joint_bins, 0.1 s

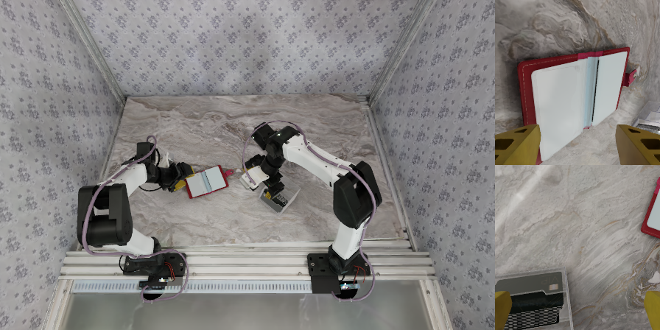R joints 38 103 84 -65 -21 -93, 243 -39 115, -15 33 -93, 75 65 11, 92. L joints 3 86 43 -29 40 -28, 292 219 58, 28 -61 -74, 33 -67 67, 50. Camera -167 -1 955, 50 0 -87, 0 -100 0

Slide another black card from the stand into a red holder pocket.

131 125 124 129 136 128 255 128 128 129 127 128 128 137
